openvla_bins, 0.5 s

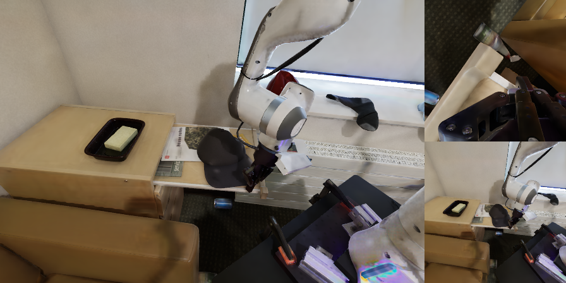R 123 153 672, -30 84 45, -78 6 -63, 2. Camera 525, 6 -76 -65

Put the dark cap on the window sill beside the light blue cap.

128 127 128 128 128 128 5
